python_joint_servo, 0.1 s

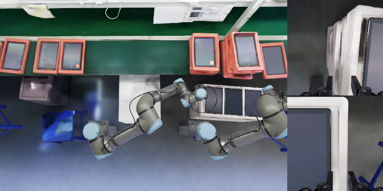R joints -151 -142 -89 -38 94 -57, 235 -1056 -136, 9 0 -100, -6 -100 0, 26. L joints -152 -160 -52 -48 87 -63, 283 -445 -135, 5 -20 -98, 1 -98 20, 32. Camera 10 14 1652, 16 1 -99, 0 -100 -2
right.servo_j([-2.632, -2.471, -1.556, -0.666, 1.633, -0.999])
right.gripper.move(0.026)
left.servo_j([-2.650, -2.788, -0.903, -0.845, 1.510, -1.096])
left.gripper.move(0.032)

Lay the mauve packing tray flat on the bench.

right.servo_j([-2.627, -2.379, -1.607, -0.705, 1.633, -0.995])
right.gripper.move(0.027)
left.servo_j([-2.630, -2.612, -1.148, -0.771, 1.528, -1.142])
left.gripper.move(0.031)
